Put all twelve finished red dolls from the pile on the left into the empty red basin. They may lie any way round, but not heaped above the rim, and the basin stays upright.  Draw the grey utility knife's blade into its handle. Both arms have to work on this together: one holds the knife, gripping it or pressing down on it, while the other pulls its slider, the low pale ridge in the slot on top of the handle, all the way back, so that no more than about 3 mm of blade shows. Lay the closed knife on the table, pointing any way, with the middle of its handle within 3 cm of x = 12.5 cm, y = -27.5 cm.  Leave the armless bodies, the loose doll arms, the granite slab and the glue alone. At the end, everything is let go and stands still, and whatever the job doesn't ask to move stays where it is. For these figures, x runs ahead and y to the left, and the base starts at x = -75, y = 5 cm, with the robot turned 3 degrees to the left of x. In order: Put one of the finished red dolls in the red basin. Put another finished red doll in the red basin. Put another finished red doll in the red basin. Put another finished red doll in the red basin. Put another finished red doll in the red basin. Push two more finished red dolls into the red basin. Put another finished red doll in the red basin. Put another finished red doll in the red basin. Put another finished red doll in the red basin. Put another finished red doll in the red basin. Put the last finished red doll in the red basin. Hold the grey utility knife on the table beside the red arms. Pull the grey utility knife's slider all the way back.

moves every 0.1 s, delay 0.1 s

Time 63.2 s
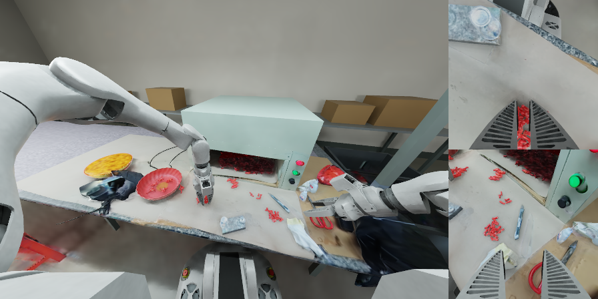C529 R598626341466582547580499560072e623574225 L478644361501600497405500469022e437498320 E500530

L502466499
L502467501
L502472501e490487492
L502484500e492494495
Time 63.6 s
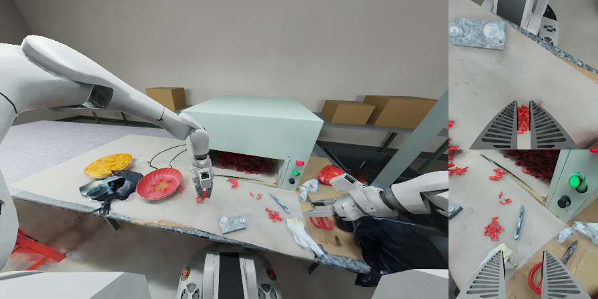C529 R598626341466582547580499560072e623574225 L478633361501600497405500469022e435492317 E500530

L501495498
L501499498
L501500498
hold
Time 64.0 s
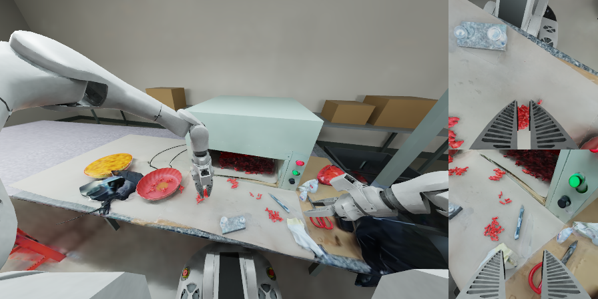C529 R598626341466582547580499560072e623574225 L479630361501600497405500469021e433491316 E500530

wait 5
L490494506500494498500
L479488513499489497500
L460485525499478496500
L449484532499470494500
L442489537499463493500
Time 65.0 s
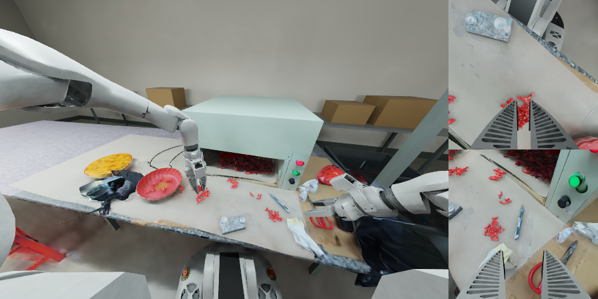C529 R598626341466582547580499560072e623574225 L469626367508600495414504449021e425491313 E500530

L442494538499460492500
L441499536498458492500
L442502533497458492500
L441504532497458492500
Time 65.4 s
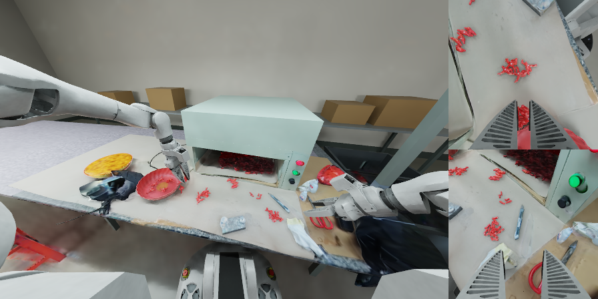C529 R598626341466582547580499560072e623574225 L447623380522598501456511411021e413495308 E500530

L442504531497458492500
L442503532497457493500
L440504532497458493500
L439508532497460493500
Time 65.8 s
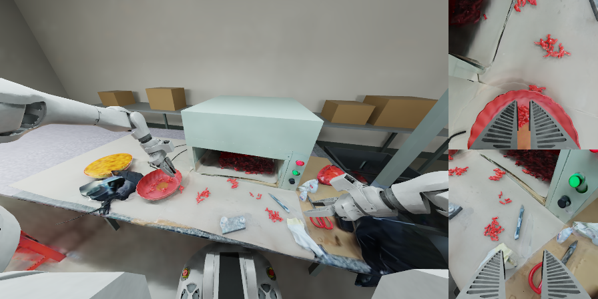C529 R598626341466582547580499560072e623574225 L425622393530594513515509402021e408502307 E500530

L439513531497462493500
L453532521497468495500
L467548512497474496500
L481545503497485498500
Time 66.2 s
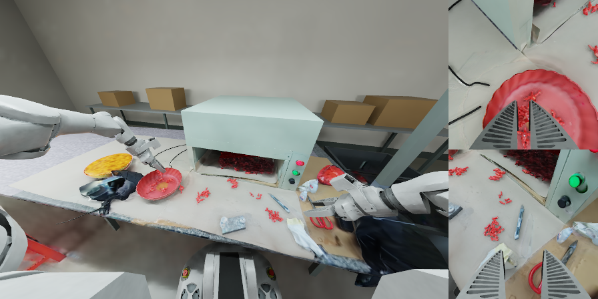C529 R598626341466582547580499560072e623574225 L405629405531591527561502421021e410512311 E500530

L489536499498494500500
L497518499499499501524
L499507498499500501524
L501488498500501501514
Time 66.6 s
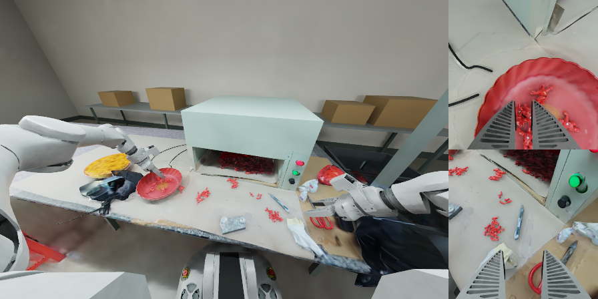C529 R598626341466582547580499560072e623574225 L401639405529592528568500427036e413521314 E500530

L502474497
L516466491500510503500
L533465483500520505500
L549477478501528505500
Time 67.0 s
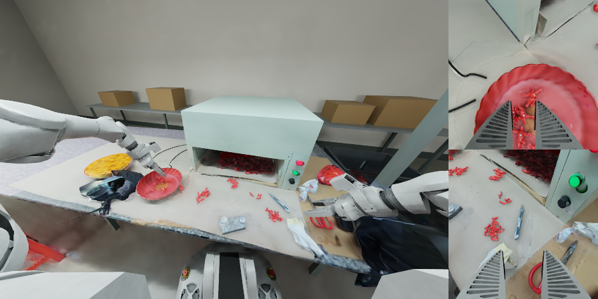C529 R598626341466582547580499560072e623574225 L407631401530593523560501420043e410513311 E500530

L556488476502532506500
L558496473501535507519
L558497475501536507519
L559498473500538507510
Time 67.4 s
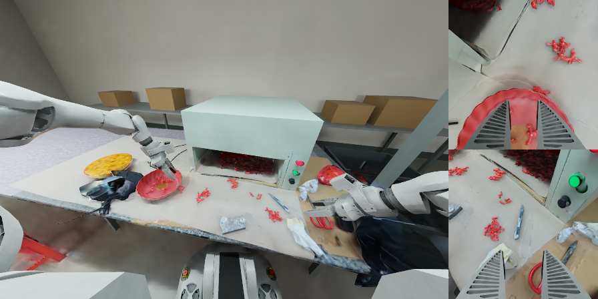C529 R598626341466582547580499560072e623574225 L430627392530595510519505402055e410503309 E500530

L559499472500539508500
L558501472501538508500
L558502471500536507500
L556505472500533507500
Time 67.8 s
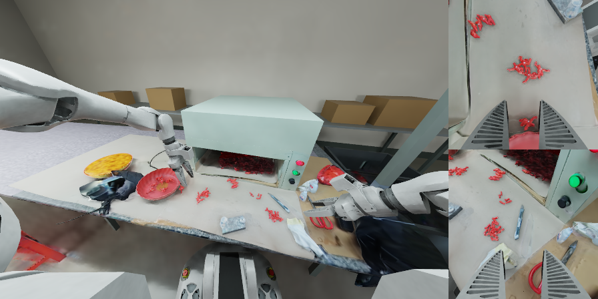C529 R598626341466582547580499560072e623574225 L454626381522598497466504406060e419498313 E500530

L557508474501530506500
L544510479501521505500
L532510484500514503500e527497508
L515506493500507502500
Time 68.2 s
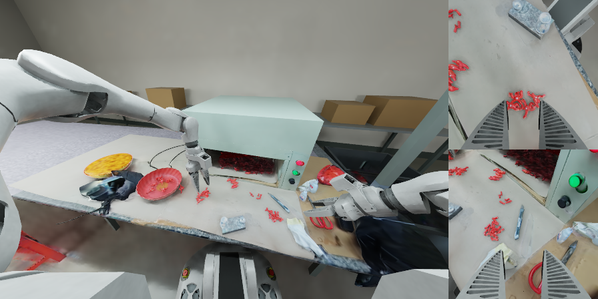C529 R598626341466582547580499560072e623574225 L474629372513599491435501424060e431496318 E500530

L504502499
L499500503
L499500502
hold
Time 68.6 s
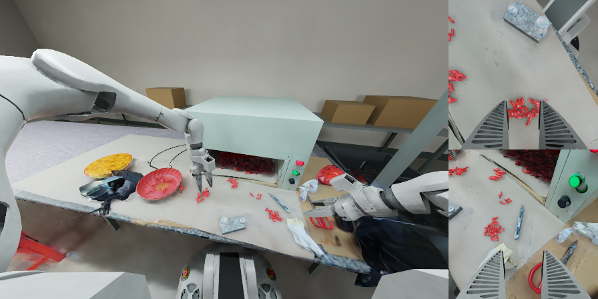C529 R598626341466582547580499560072e623574225 L477630371511599490432500427060e434496319 E500530

L499501502
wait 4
L503510509500500500495
L507519517500500500495
L508526510500500500493
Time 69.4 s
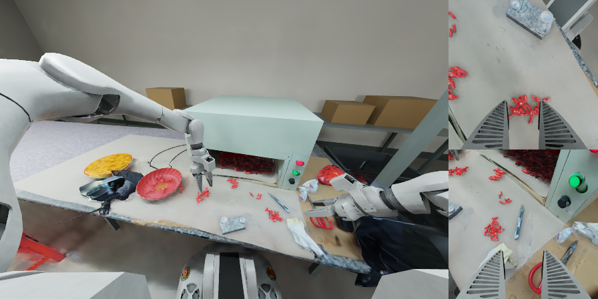C529 R598626341466582547580499560072e623574225 L477632374511599491432501427057e436498320 E500530

L505529501
L503524498
L501518498
L500515499
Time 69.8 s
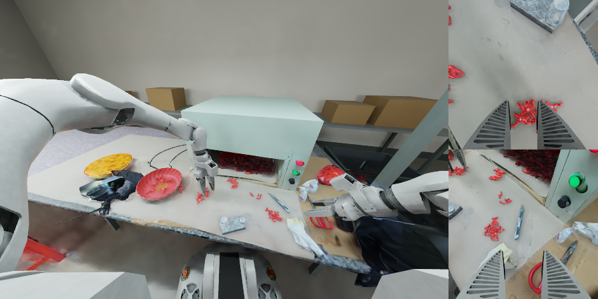C529 R598626341466582547580499560072e623574225 L480641376512599491432501427052e440505323 E500530

L499514499
L499509499500500501495
L498504500500500501495
L498502501500500500491
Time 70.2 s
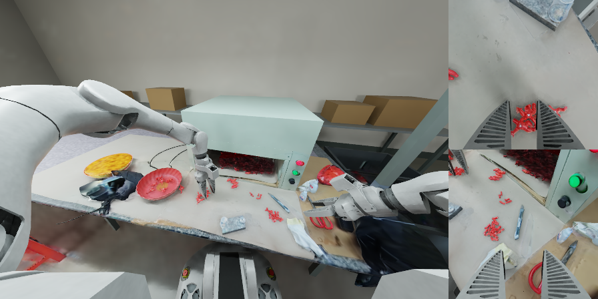C529 R598626341466582547580499560072e623574225 L481645375512599490432501427048e441508324 E500530

L498501500500500500491
L498501500500501500491
L498501500500501501491
L499501500500500501491
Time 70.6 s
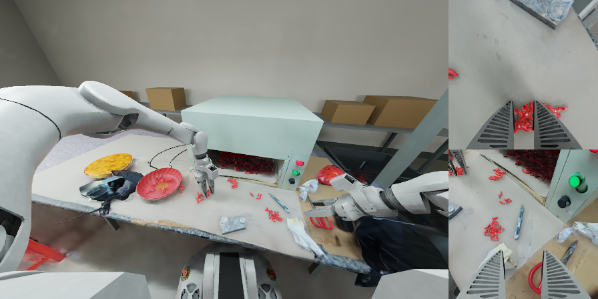C529 R598626341466582547580499560072e623574225 L480645375512599490432501427036e441508324 E500530

L499500500500500500491
L499500500500500500495
L499500500500500500495
L500493499500500500495
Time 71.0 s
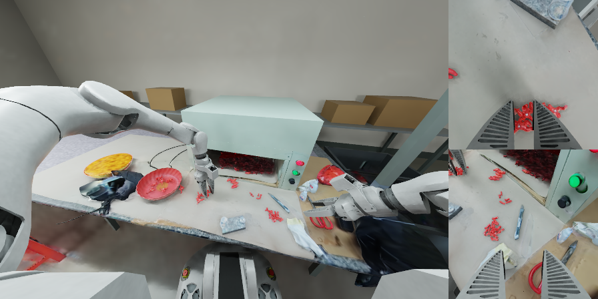C529 R598626341466582547580499560072e623574225 L480645375511599490432501427036e441508324 E500530

L500486499500500500505
L500473501
L501464502
L503465503
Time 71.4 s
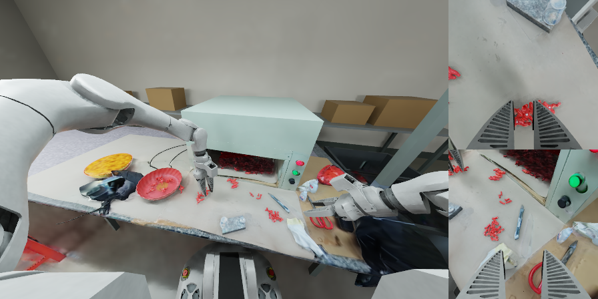C529 R598626341466582547580499560072e623574225 L479639375510599490432500427036e440504322 E500530

L503471502
L502483501
L502492501
L503496500
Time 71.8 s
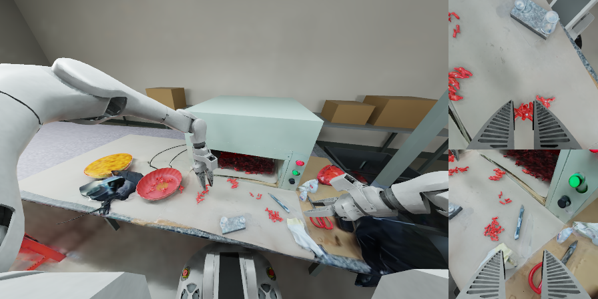C529 R598626341466582547580499560072e623574225 L479631375511599491432500427036e438498321 E500530

L503497499
L503497499
L502498500
hold
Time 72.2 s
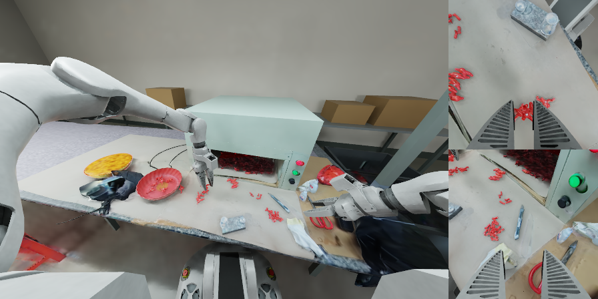C529 R598626341466582547580499560072e623574225 L480630375511599490432500427036e438498320 E500530

hold
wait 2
L487494501500498500500
L474489502500495500500
L455486503500490500500
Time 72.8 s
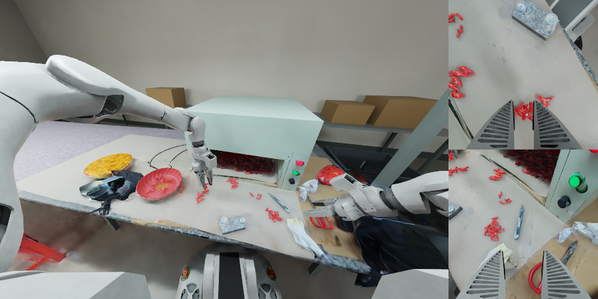C529 R598626341466582547580499560072e623574225 L477628376512599491433501425036e435497319 E500530

L443485504499487499500
L435489505499484498500
L434495505500482498500
L434498505500481498500e472500485
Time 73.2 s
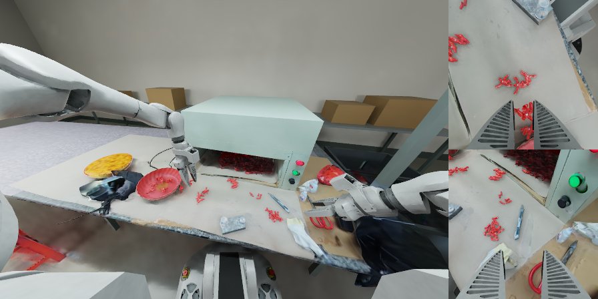C529 R598626341466582547580499560072e623574225 L454624377515599492449501414036e423495314 E500530

L434499506500480499500e476502487
L436497509500481499500
L434499506499480498500
L433507504499482498500
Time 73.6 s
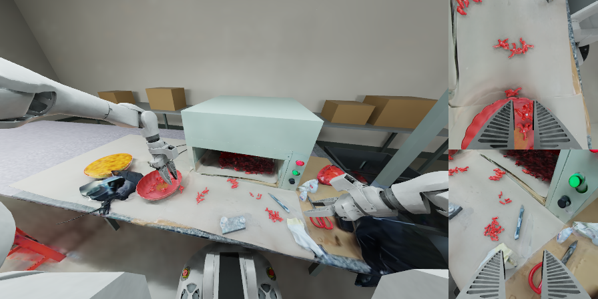C529 R598626341466582547580499560072e623574225 L428623379518598496474501403036e413496309 E500530

L434514502499483499500
L451531499499486499500
L467545498499489499500
L484541497499494500500
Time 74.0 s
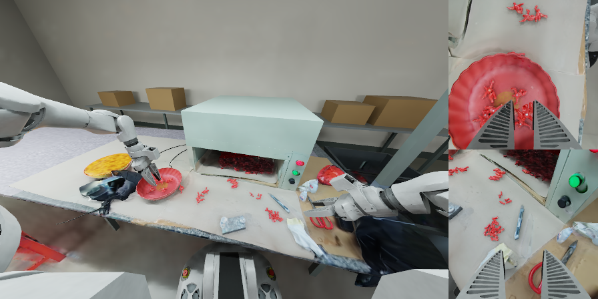C529 R598626341466582547580499560072e623574225 L405630381521598501497501400036e408505308 E500530

L492532496
L499516499500500500524
L500506498500501500524
L503488499500501500515e503490500
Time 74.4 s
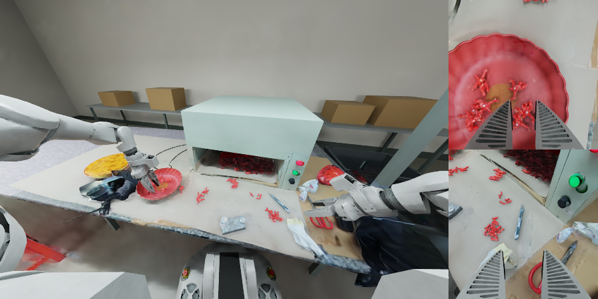C529 R598626341466582547580499560072e623574225 L402639380520598501501501400050e409511310 E500530

L504475499e501480496
L524465503501494500500
L539464499500487501500
L552476497500483501500
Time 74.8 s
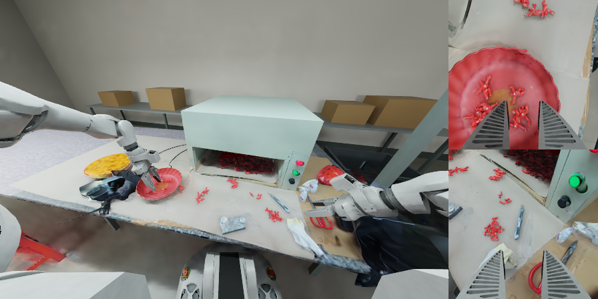C529 R598626341466582547580499560072e623574225 L408631379520598501507499400058e409503308 E500530

L559489497500481502500
L560498493499480503495
L561498493499479503495
L558502491499479503491
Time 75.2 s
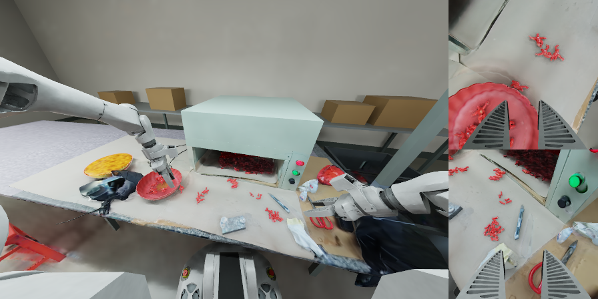C529 R598626341466582547580499560072e623574225 L433626378518598507536500407055e412491305 E500530

L557505490498480504491
L554511488497482504491
L552516488498485503495
L538516490498490503500
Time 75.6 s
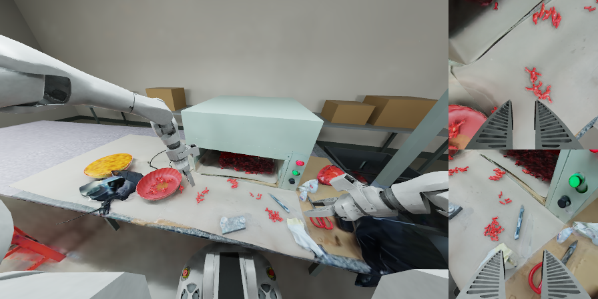C529 R598626341466582547580499560072e623574225 L459626376514598511562500421041e421489310 E500530

L527514493498494502500
L513509497500497502500e507508507
L502505498
L498504497
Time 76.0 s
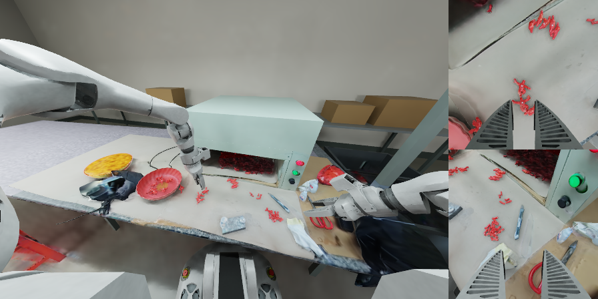C529 R598626341466582547580499560072e623574225 L469629375511599511568501427041e427492315 E500530

L499503498
L499502498
L499502499
L499502499
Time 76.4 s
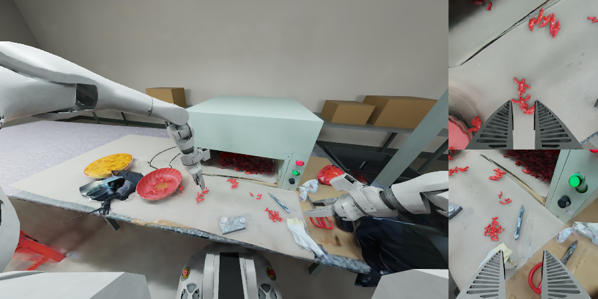C529 R598626341466582547580499560072e623574225 L468629374510599511568501427041e426493315 E500530

hold
hold
hold
L504509503500500500514
L509517507500500500514
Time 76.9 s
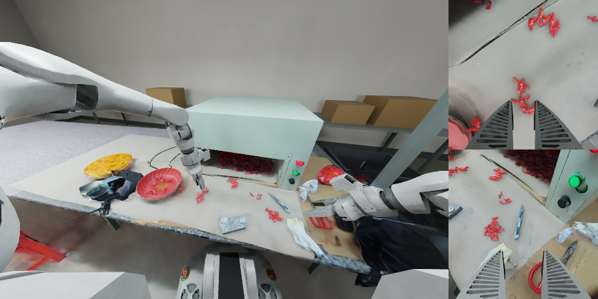C529 R598626341466582547580499560072e623574225 L469630374510599510568501427043e427494315 E500530

L512524509500500500508
L511529508
L507525506
L504519504
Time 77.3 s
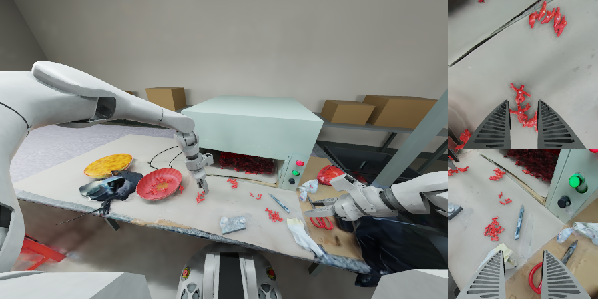C529 R598626341466582547580499560072e623574225 L472640376510599510569500427053e431499319 E500530

L502514503
L502513502
L501508502500501499495
L500503502500501500495
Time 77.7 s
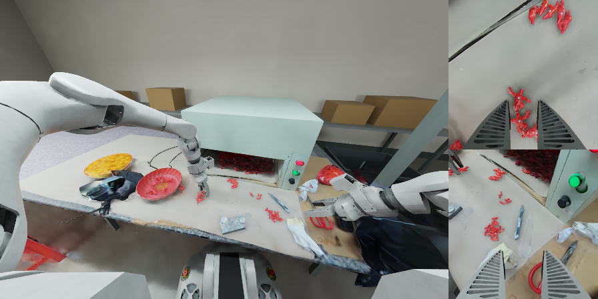C529 R598626341466582547580499560072e623574225 L473645377511599510568500427052e433503321 E500530

L499501502501500500491
L499501501501500500491
L500500500500500500491
L500500501500500500491
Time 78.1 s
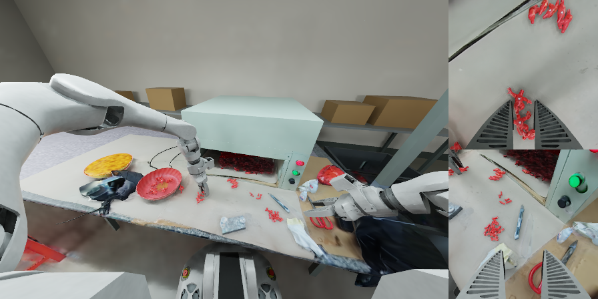C529 R598626341466582547580499560072e623574225 L473646377511599510568500427039e433504321 E500530

L500500501500500500491
L499500500500500500491
L499500500500500500491
L500500500500500500495
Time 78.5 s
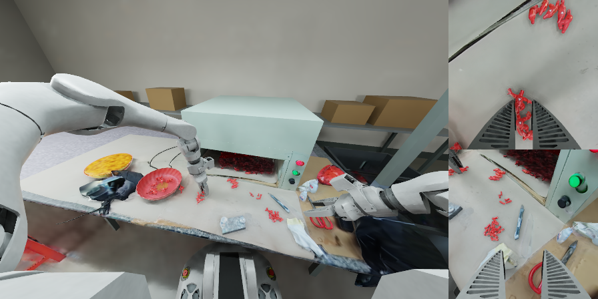C529 R598626341466582547580499560072e623574225 L473646378511599510568500427031e433504321 E500530

L500500500500500500495
L500493500500500500495
L500485500500500500505
L500473500
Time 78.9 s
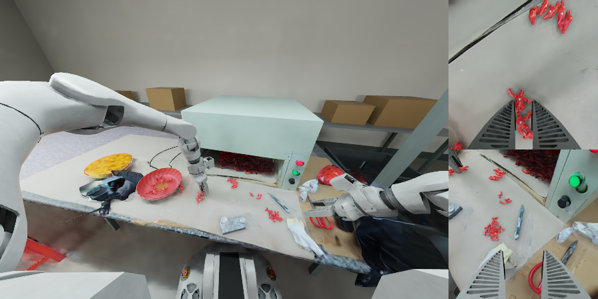C529 R598626341466582547580499560072e623574225 L473644378510599510568500427031e433503321 E500530

L501465500
L502466501
L502471501
L503483500
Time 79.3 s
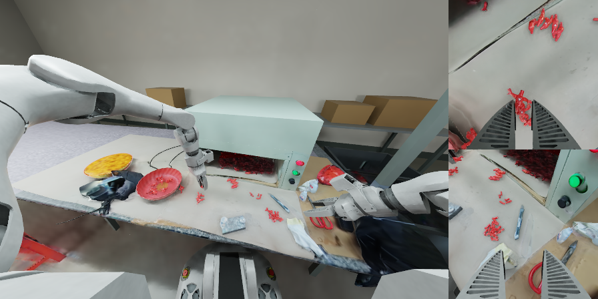C529 R598626341466582547580499560072e623574225 L472633378510599510568501427031e432496318 E500530

L503492500
L502497499
L502498499
L503498499
L503498499
L502498499
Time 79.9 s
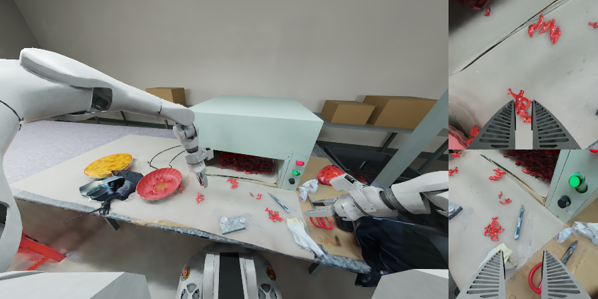C529 R598626341466582547580499560072e623574225 L472631378510599510568500427031e431494317 E500530

hold
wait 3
L488495504500501500500
L477490508500503500500
L458487515501507500500
